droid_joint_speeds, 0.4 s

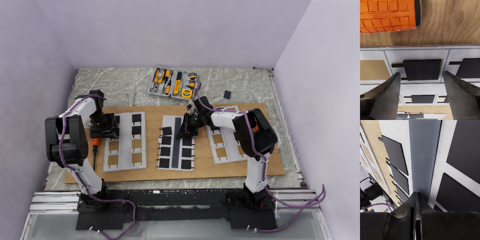R joints 28 114 63 -10 -40 41, 292 -7 32, 3 74 -67, -2 -67 -74, 0. L joints 5 104 68 -55 0 -92, 317 298 35, -1 0 -100, 99 12 -1, 60. Camera -164 10 964, 50 -2 -86, -1 -100 2

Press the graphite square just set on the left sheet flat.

[0.00, 0.00, 0.00, 0.00, 0.00, 0.00, 1.00, 0.00, -0.08, -0.01, 0.01, 0.00, 0.00, 0.31]
